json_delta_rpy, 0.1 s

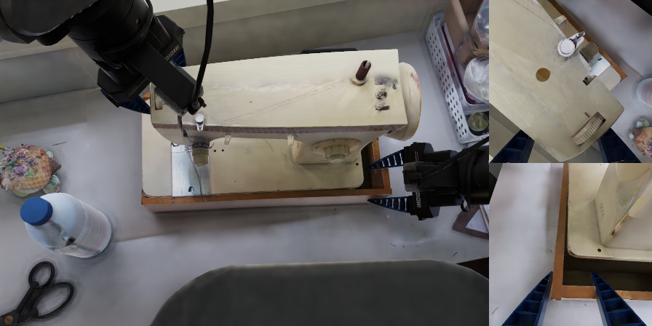R 320 -228 50, 8 76 -65, 98 4 17, 50. L 424 105 243, -10 -26 -96, -72 68 -11, 63. Camera 136 4 900, 26 -1 -97, -4 -100 0

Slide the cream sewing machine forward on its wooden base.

{"right": {"position": {"x": -2.9, "y": 0.4, "z": 0.0}, "rotation": {"roll": 0.0, "pitch": -0.2, "yaw": 0.1}, "grip": 0.35}, "left": {"position": {"x": -3.2, "y": 0.5, "z": 0.0}, "grip": 0.61}}
